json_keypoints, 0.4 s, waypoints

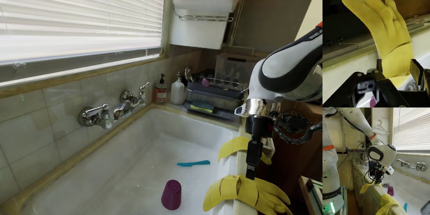R 327 2 51, -11 50 -86, 25 85 47, 47. Camera 438 428 401, 38 -82 -43, -88 -46 9
{"arm": {"points": [340.6, -58.9, 153.5, 318.9, -26.7, 35.1, 335.4, 30.0, 66.4]}}

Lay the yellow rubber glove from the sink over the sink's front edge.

{"arm": {"points": [357.1, -73.1, 229.0, 330.4, -66.9, 100.5, 355.1, 27.4, 144.4]}}
